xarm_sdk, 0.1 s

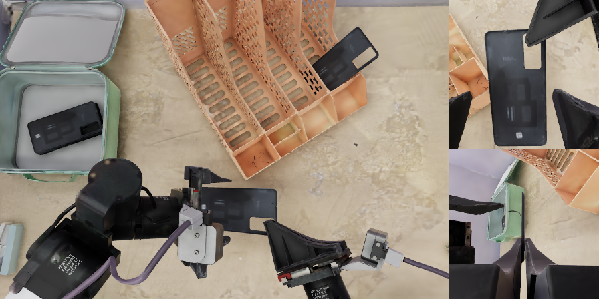R 242 -69 202, 92 33 -20, -2 -49 -87, 3. L 264 11 209, -1 -92 -39, -100 3 -6, 88. Camera 299 1 713, 13 2 -99, -1 -100 -2
right.set_servo_cartesian([241.6, -68.8, 202.3, -103.3, -26.8, -64.3])
right.set_gripper_position(28)
left.set_servo_cartesian([263.7, 11.1, 209.4, -170.9, -66.9, -100.3])
left.set_gripper_position(847)

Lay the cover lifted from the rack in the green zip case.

right.set_servo_cartesian([241.7, -68.7, 202.5, -103.3, -26.8, -64.3])
right.set_gripper_position(0)
left.set_servo_cartesian([266.6, 12.1, 203.3, -170.9, -66.4, -99.0])
left.set_gripper_position(850)
